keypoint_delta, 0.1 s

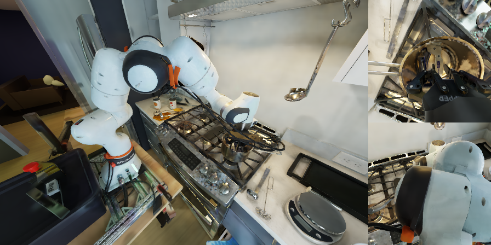R 286 545 486, 0 100 0, -95 0 30, 35. Camera 639, -2 58 82, 100 3 0

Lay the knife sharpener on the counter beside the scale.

R501521503506499497497500499
